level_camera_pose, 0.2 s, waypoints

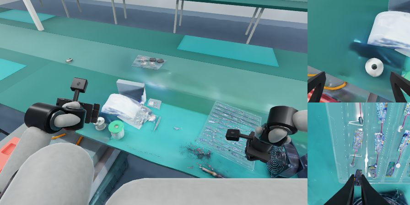R 377 569 261, 7 100 -5, 52 0 85, 9. L -267 433 390, -14 66 73, 97 23 -2, 89. Base. Camera 599, 0 71 70, 100 0 0
R594642315507600495552500585009 L433608348486566573597523498089 B500500500

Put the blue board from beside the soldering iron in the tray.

R593643315507600495552500585006
